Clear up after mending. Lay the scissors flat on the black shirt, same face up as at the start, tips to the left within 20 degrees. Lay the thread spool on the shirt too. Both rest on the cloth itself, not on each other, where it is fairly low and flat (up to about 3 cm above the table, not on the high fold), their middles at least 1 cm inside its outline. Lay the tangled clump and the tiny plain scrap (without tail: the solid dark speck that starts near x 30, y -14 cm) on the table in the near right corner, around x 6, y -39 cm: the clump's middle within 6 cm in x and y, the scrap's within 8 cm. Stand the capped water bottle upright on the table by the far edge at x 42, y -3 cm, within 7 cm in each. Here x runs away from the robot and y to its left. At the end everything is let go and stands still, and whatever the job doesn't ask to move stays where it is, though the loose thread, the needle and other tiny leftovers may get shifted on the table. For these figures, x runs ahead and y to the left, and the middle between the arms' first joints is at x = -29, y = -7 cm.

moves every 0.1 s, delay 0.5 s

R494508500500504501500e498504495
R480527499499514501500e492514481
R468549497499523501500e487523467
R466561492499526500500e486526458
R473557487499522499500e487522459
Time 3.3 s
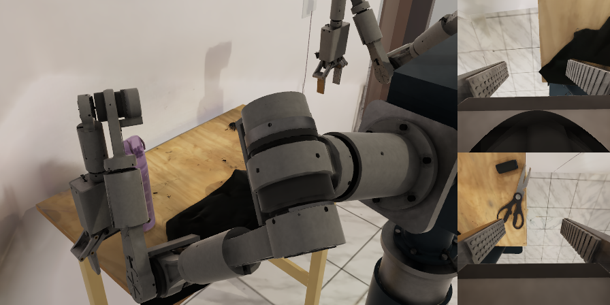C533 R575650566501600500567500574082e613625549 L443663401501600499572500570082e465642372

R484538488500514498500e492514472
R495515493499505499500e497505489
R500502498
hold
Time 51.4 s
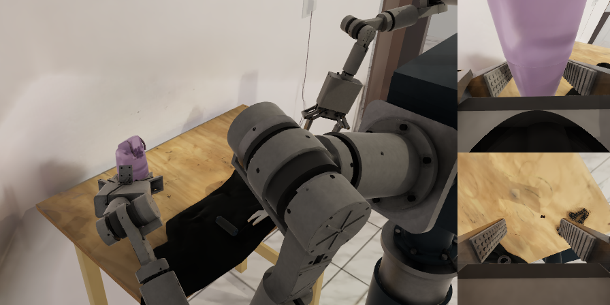C533 R562674531470595497595531509078e646584576 L442653457492537593600500509069e494657334

hold
hold
L500501506e498500505
L498503522500501499490e494500517
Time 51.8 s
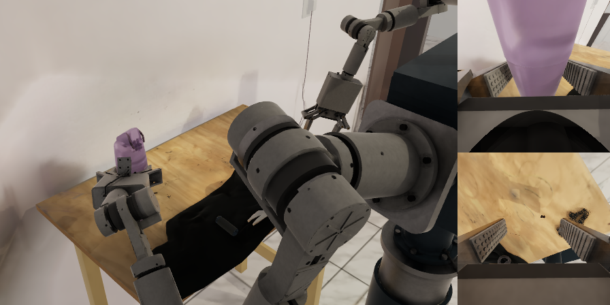C533 R562674531470595497595531509078e646584576 L442648457492537592600499509069e489656333

L497505543501501497490e488500534
L498504562502501497490e486498548
L503503576501503498490e485494558
L508499584501504498490e484488565
L513494586501504499490e487483566
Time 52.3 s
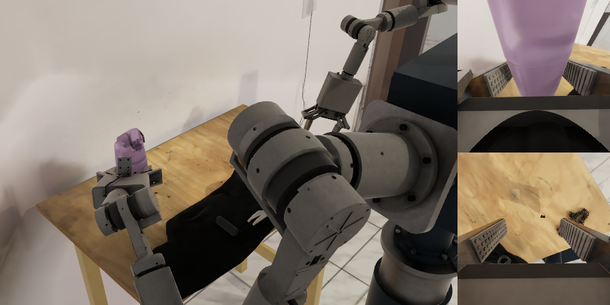C533 R562674531470595497595531509078e646584576 L442649459492537592600499509069e489656336

L517493583500504501490e490479564
L520489575499504503490e492476558
L519487562499503504490e495476549
L515488546500502503490e498481536
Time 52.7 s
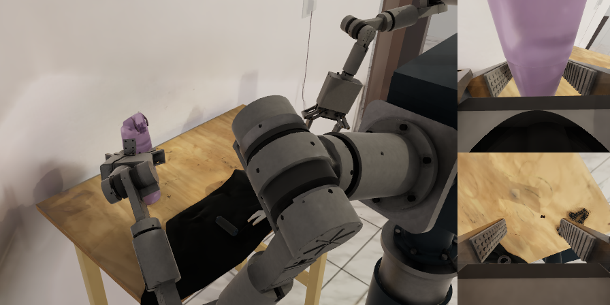C533 R562674531470595497595531509078e646584576 L441652487496537593600495507069e483654356

L511492527500502502490e499488522
L504497510e500495508
L501498502
hold
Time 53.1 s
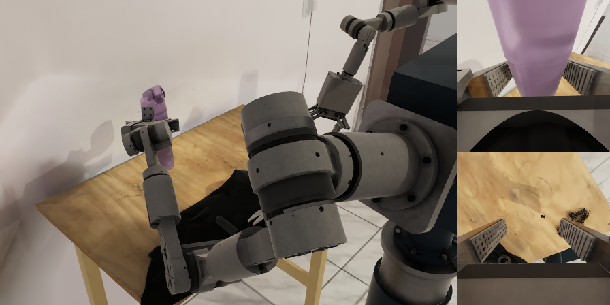C533 R562674531470595497595531509078e646584576 L448649520500537593600497502069e479646381

hold
hold
L500505500
L500510500
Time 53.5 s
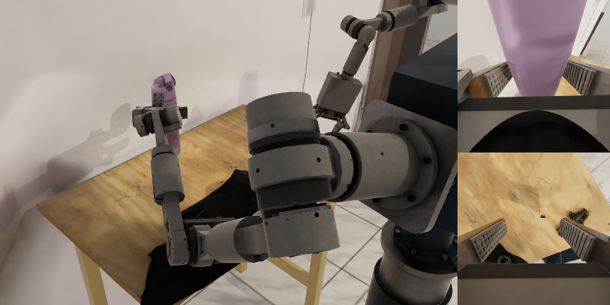C533 R562674531470595497595531509078e646584576 L452647530501538593600500499069e478641390

L500512500
L500512500e489499491
L500509500e486498491
L499508499
L500506499
L500505500
